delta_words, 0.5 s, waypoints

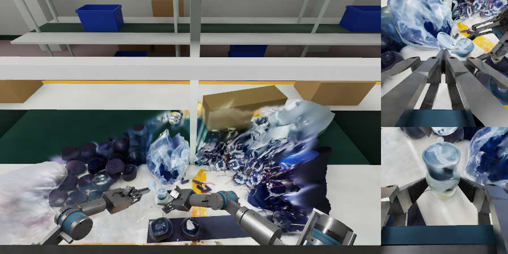R -132 891 394, -63 70 34, 47 0 88, 67. L -204 822 403, 49 67 56, 75 0 -66, 0. Base. Camera 933, 0 70 71, 100 0 0

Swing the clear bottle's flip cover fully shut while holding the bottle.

R near 1 tipaway 0 close 8 L right 5 up 25 tipnear 1 tipleft 1 B500500500
